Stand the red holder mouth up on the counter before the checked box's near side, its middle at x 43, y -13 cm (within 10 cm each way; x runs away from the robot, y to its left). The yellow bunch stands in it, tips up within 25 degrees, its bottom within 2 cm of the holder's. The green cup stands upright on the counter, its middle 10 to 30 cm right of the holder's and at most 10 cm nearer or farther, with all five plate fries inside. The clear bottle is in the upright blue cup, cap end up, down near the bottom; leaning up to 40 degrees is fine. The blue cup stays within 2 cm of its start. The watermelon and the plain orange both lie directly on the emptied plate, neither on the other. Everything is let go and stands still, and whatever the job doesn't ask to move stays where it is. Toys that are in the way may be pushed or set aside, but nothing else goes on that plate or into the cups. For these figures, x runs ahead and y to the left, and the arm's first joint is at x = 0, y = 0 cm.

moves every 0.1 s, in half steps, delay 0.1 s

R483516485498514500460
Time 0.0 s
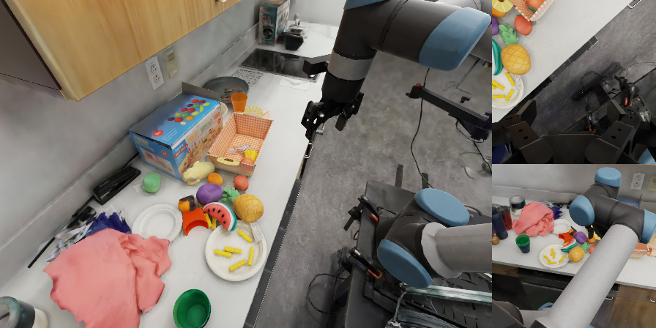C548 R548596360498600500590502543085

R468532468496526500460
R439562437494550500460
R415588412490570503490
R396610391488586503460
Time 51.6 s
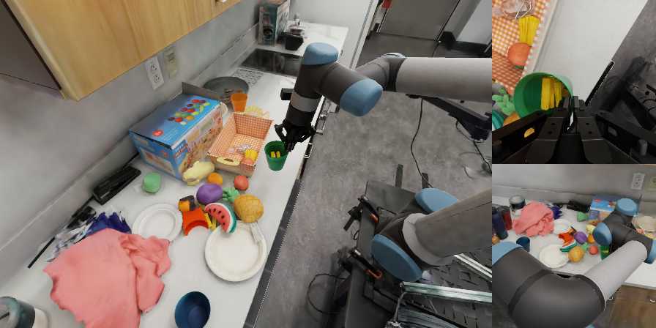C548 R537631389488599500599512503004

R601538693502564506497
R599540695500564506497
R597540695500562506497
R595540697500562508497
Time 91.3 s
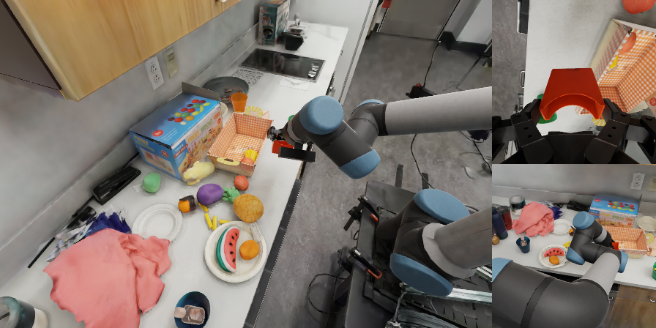C548 R534630394492579561400491499072

R530594536503476480490
R515594517501488490490
R506594508500494496490
R502594502
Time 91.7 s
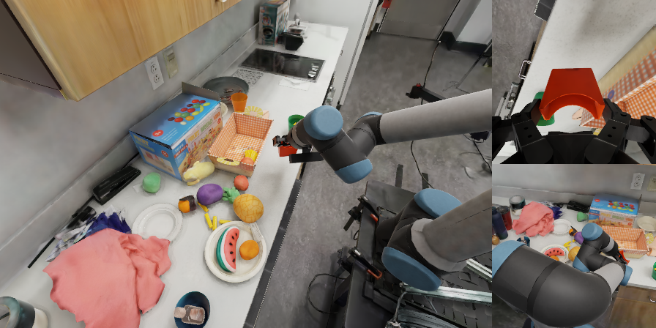C548 R537641398493579561401500488072

R500586500
R500578500
R500562500
R500550500
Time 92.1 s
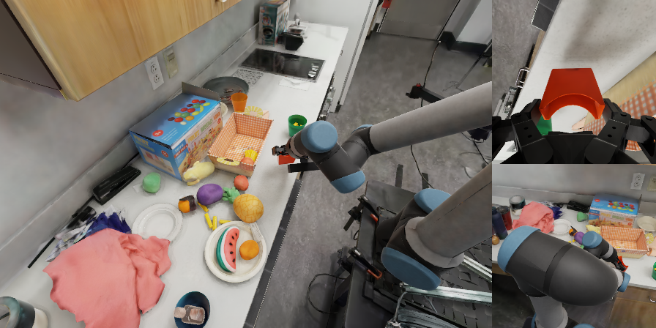C548 R538651398493579561401500488072

R500534500
R498520500
R498510500
R498504500
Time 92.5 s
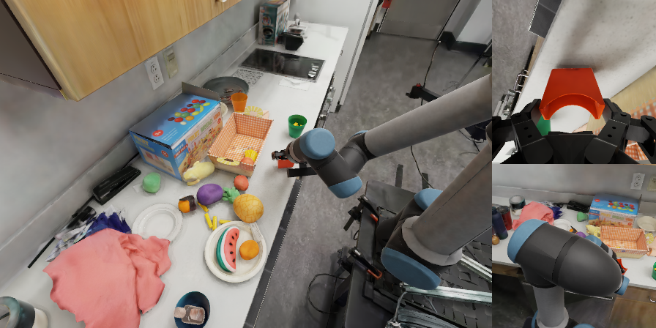C548 R538655398493579561401500488072

R498502500500500500514
R498502500500500500513
R498502500500500500513
R498500500500500500513
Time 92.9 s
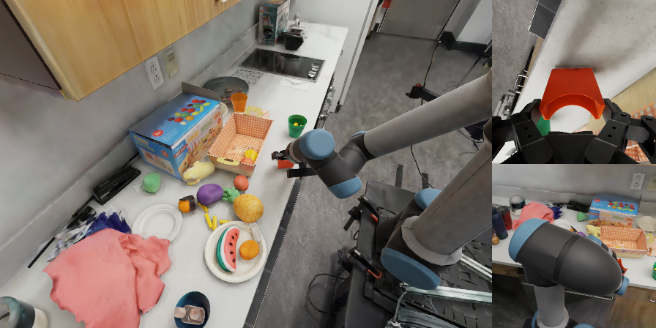C548 R538655399493579561401500488072

R500498500500500500513
R500498500
hold
R501474488
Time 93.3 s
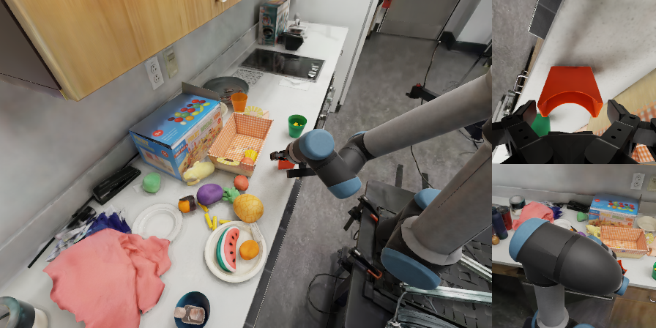C548 R538656398493579561401500488085

R503448476
R485406483482498497475
R468372496464496492475
R426380532441494487475
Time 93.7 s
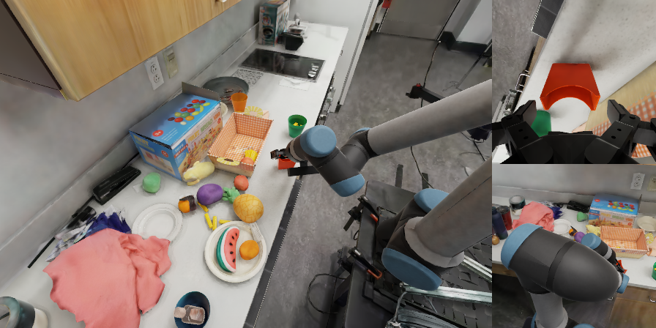C548 R537649397493581558401501487085

R391394566423494484490
R365414591413492483485
R348428608407492483500
R340454617399492481500
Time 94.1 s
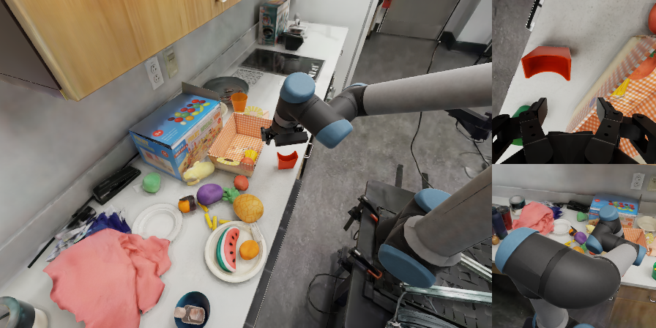C548 R523637405498596529401503483060

R338476621393492480500
R369540597391492482500
R402598571391492482500
R442624537413494489500
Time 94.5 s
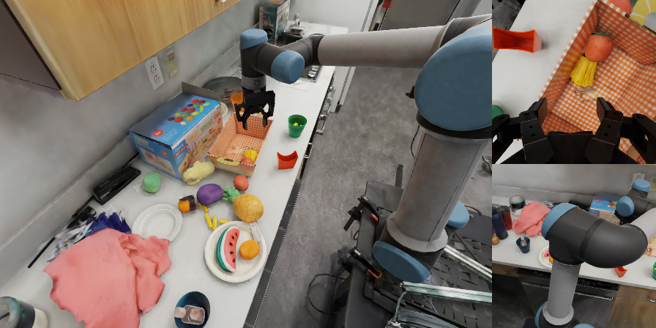C548 R504637418507599485402503478060

R470632510435496491500
R486600499462498496500
R496566496478498497500
R500538498490500499500
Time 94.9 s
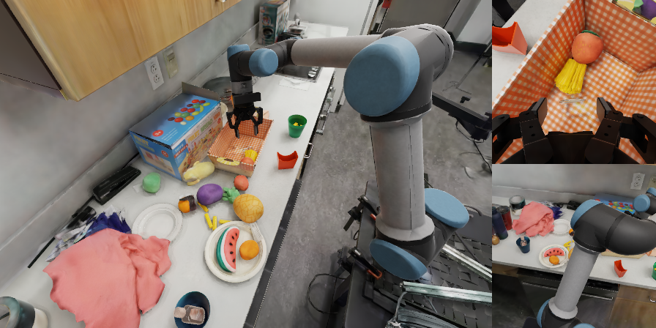C548 R500651419510592461403501476060

R500520500
R500510502
R500506502
R502504502
